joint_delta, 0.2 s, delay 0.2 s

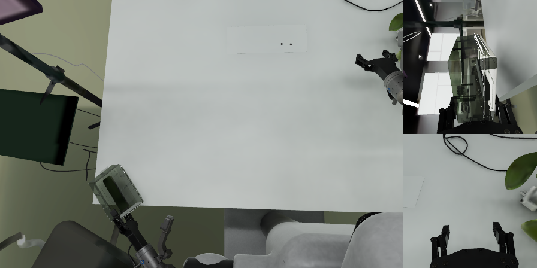R joints 8 9 -2 -85 5 40 7, 576 -242 109, 80 10 -59, 13 -99 1, 72. L joints 49 3 -29 -70 57 -15 56, 68 565 65, 78 63 -1, 4 -7 -100, 57. Camera 143 191 991, 20 11 -97, 2 -99 -11

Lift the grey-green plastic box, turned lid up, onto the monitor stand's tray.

L568486516339324459412460
